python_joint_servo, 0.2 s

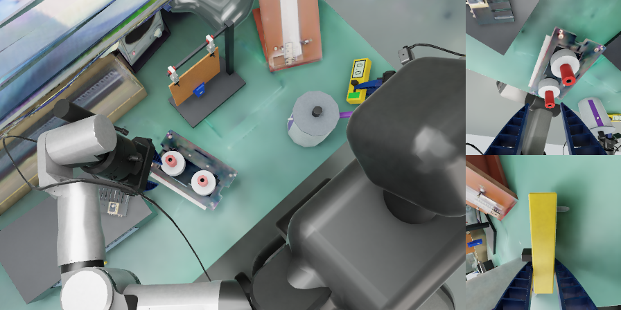R joints 28 -65 29 -92 -1 -25 30, 190 -329 36, 62 43 -66, -54 -38 -75, 26. L joints -64 65 -57 -83 102 91 23, 351 238 218, -26 -23 -94, 62 -79 2, 44. Camera 124 212 1202, 14 -13 -98, -67 -74 0
right.servo_j([0.491, -1.139, 0.511, -1.604, -0.018, -0.429, 0.532])
right.gripper.move(0.026)
left.servo_j([-1.112, 1.142, -0.991, -1.446, 1.786, 1.587, 0.395])
left.gripper.move(0.044)

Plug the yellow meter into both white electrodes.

right.servo_j([0.598, -1.213, 0.425, -1.734, -0.053, -0.397, 0.520])
right.gripper.move(0.000)
left.servo_j([-1.086, 1.173, -0.979, -1.655, 1.749, 1.496, 0.321])
